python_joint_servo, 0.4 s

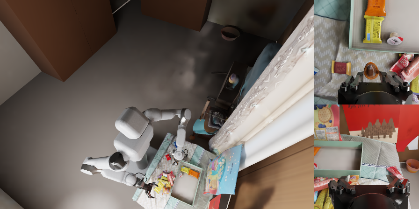R joints -113 72 28 123 11 -14 5, 302 -214 163, 81 10 -57, 13 -99 1, 88. L joints 3 -50 66 -105 -145 8 -70, 332 109 105, 0 -2 -100, 18 -98 2, 36. Camera 367 -347 1858, -25 47 -84, 88 47 0
right.servo_j([-1.980, 1.263, 0.491, 2.144, 0.197, -0.248, 0.079])
right.gripper.move(0.088)
left.servo_j([0.045, -0.865, 1.158, -1.831, -2.537, 0.143, -1.219])
left.gripper.move(0.036)

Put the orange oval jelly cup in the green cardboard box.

left.servo_j([-0.028, -1.032, 1.118, -1.541, -2.586, 0.340, -1.192])
left.gripper.move(0.034)
